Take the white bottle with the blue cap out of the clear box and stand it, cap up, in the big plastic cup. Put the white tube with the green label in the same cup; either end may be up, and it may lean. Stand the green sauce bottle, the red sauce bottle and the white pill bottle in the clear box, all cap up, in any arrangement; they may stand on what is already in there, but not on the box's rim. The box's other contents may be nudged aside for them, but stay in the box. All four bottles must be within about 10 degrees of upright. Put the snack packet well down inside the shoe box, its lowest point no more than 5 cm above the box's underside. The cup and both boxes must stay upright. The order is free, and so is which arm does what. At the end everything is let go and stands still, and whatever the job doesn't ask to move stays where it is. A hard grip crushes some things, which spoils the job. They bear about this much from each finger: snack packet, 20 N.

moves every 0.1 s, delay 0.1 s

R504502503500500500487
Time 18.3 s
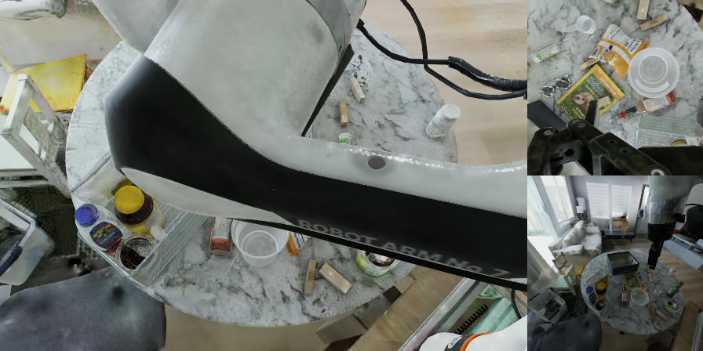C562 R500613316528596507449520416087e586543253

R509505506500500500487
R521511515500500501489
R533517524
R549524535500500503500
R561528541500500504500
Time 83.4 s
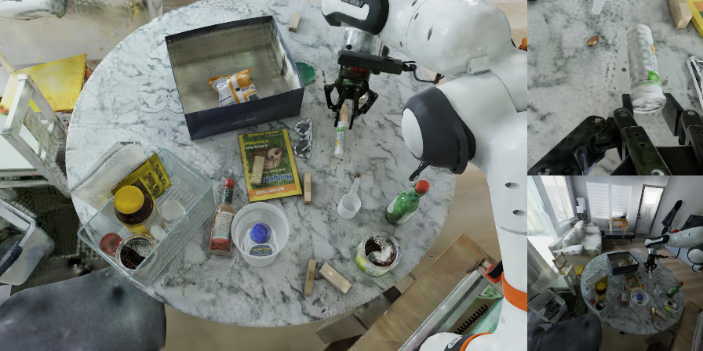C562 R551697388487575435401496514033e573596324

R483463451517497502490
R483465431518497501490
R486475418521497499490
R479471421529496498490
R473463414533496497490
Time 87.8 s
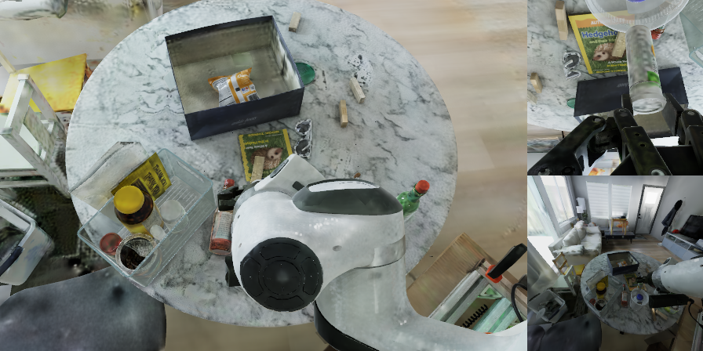C562 R499652324495580560400500492033e592544235

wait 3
R499503499
R499505499500498500490
R499511499
R499517499500497501490
R498527500
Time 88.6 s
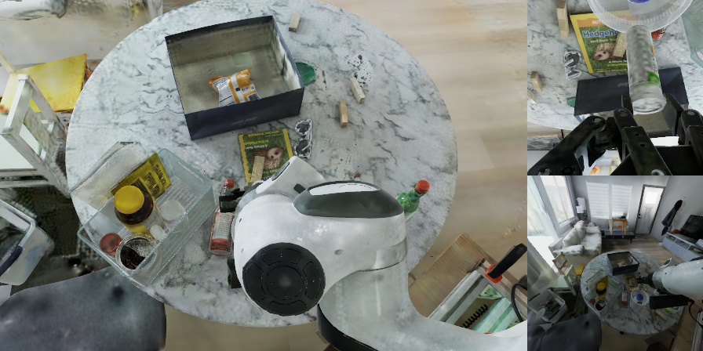C562 R499652324495579561400501491033e592544235

R498536502
R497545502
R496551502497500500490
R494551501496500501490
R492548500495500501490
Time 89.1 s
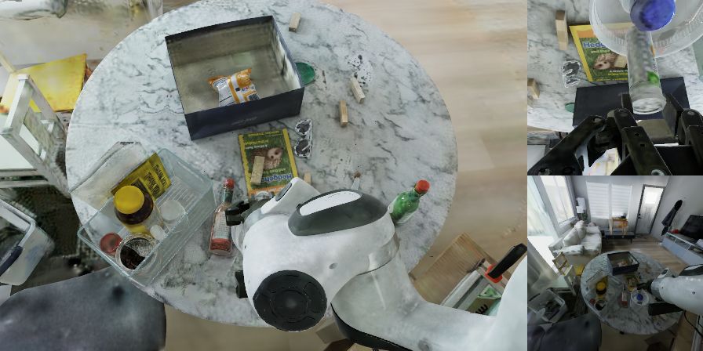C562 R501664323494577564401502489033e586544240

R490538500495500502490
R488530501496500502490
R488523502497500502490
R489519502497500501490
R491517503
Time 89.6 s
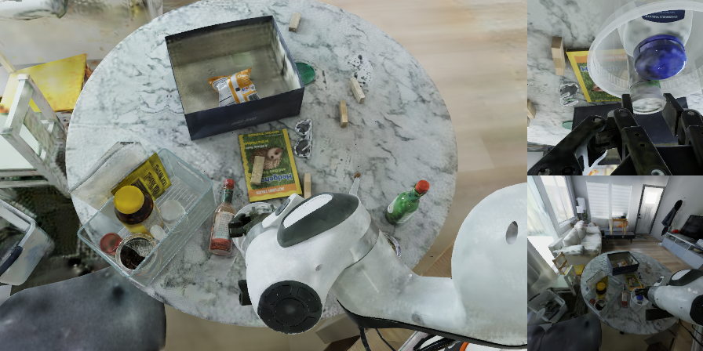C562 R501676322494578562401501489033e580544250

R492518502
R493516503
R493515504
R493511504
R494510502
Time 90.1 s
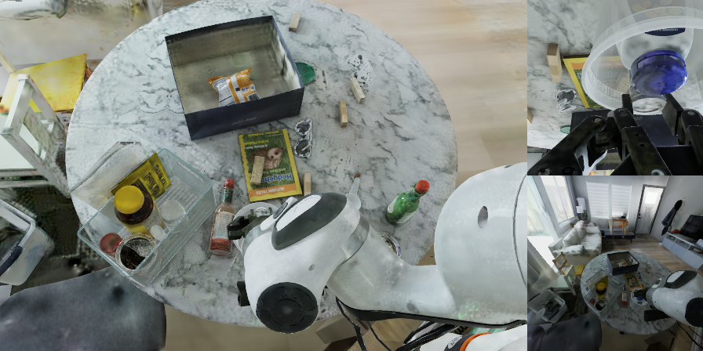C562 R500680323493578562401501488033e578544255

R495510500
R496510500
R496510500
R496510500
R497508500
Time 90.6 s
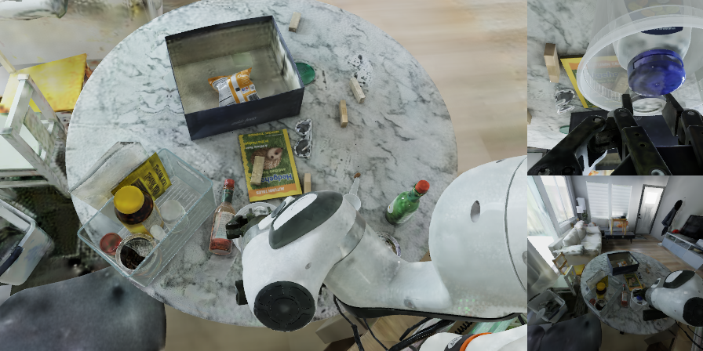C562 R500681323493579561401500489033e577544257

R497502502
R498497503
R499494503
R500494502
R501495501
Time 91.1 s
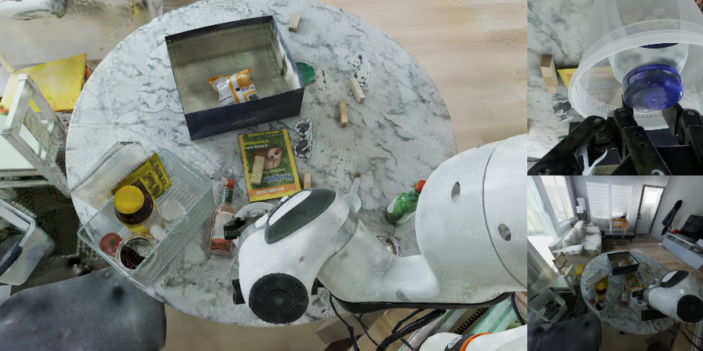C562 R498684323494580559401500489033e576545261

R502495501
R502496501
R502496500
R503497500
R503499499
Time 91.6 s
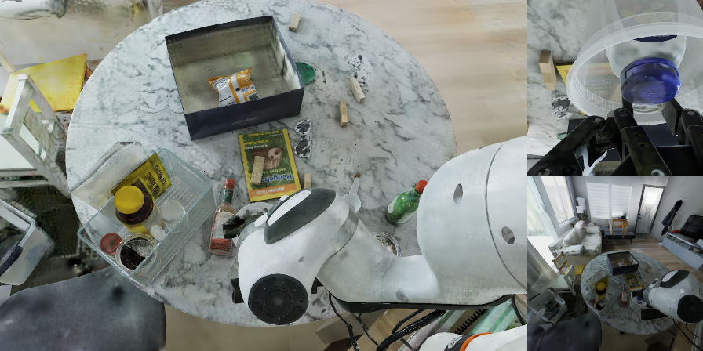C562 R498682323493580560401500489033e576545261

R503500498
R503501498
R502501498
hold
hold
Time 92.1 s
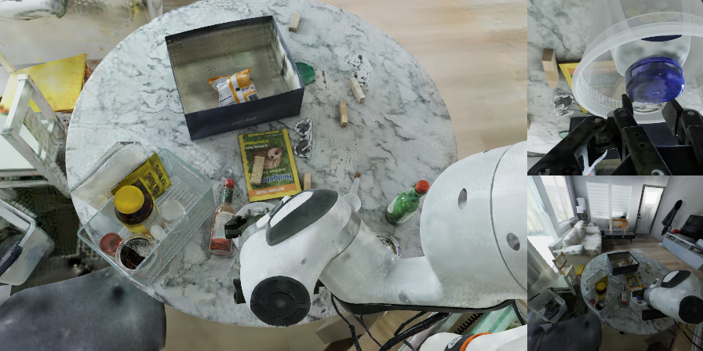C562 R499682323494579561401500489033e576545260

hold
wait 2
R499500499500500501514
R499500500500500501507
R499500500500500501507
hold
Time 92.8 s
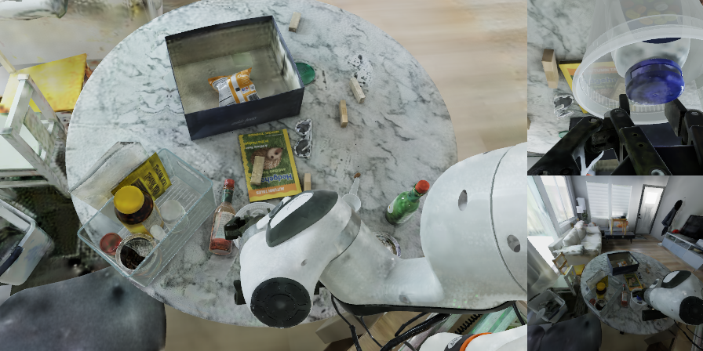C562 R499682323494579561401501489039e576545260

hold
hold
hold
hold
hold
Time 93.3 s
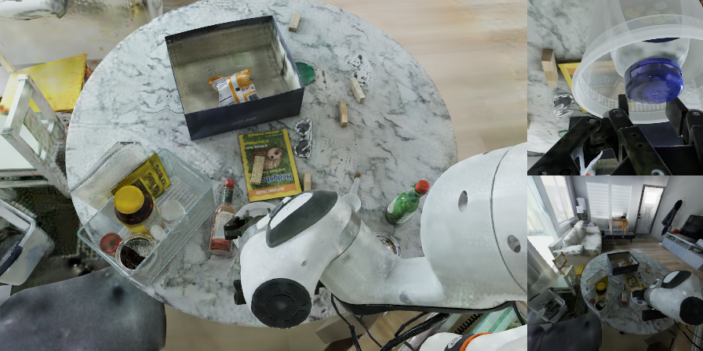C562 R499682323493579561401500489040e576545259

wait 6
R500494500
R501487500
R501470500498500499500
R502455500496500499500
R499451506491500500500
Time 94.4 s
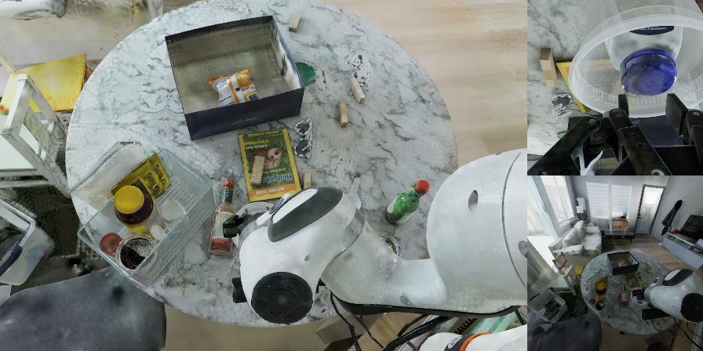C562 R498679323493581559401499490040e578544257

R498453512486500501500
R494473522478500502500
R490493529471500502500
R484514535464500502500
R477530537458500502500
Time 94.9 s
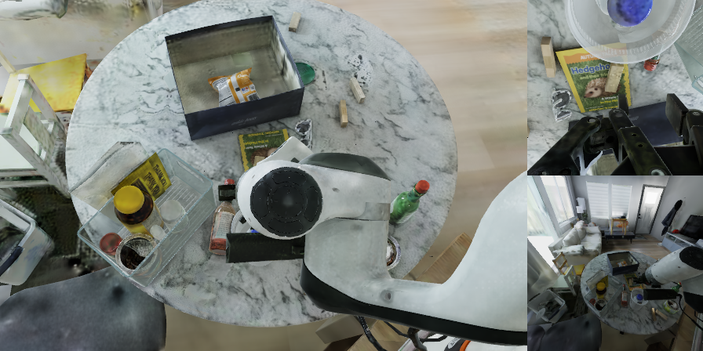C562 R497664330490591540401492494040e584543251

R473542536454500501500
R469547534452499500500
R466549532452499500500
R464548532452499501500
R465546532455500502500
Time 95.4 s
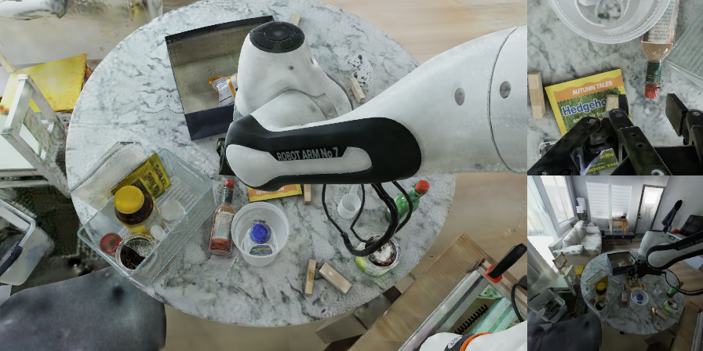C562 R493674342490599491401490503040e573550276

R466543531458500502500
R467538527465500503500
R468532523470499503500
R472523516476499504500
R476515510481499504500
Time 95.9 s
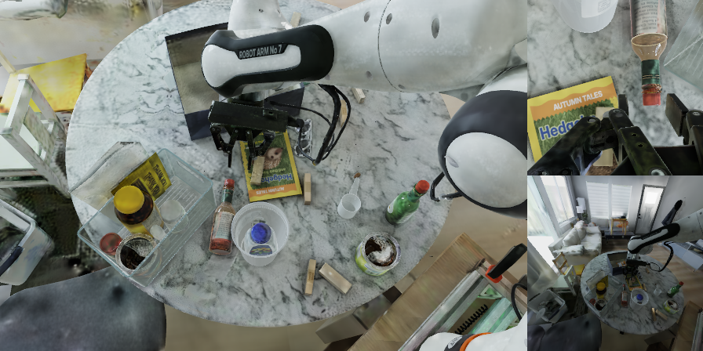C562 R488688353491588453401495509040e562570303

R481507505486499505500
R485501500490499505500
R488497497492499505500
R490495494493499505500
R491495493493499505500
